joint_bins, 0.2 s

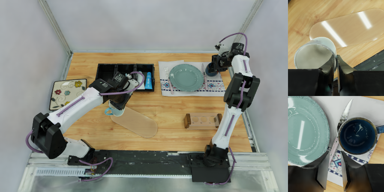R joints -17 133 115 -44 -30 -23, 524 -394 87, 53 35 -78, 30 -93 -21, 23. L joints -36 79 66 -53 2 3, 230 131 152, 29 -27 -92, -64 -77 2, 6. Camera -172 10 947, 51 2 -86, 2 -100 -1

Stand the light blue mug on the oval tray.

128 127 127 130 127 128 72 127 128 114 143 128 128 0
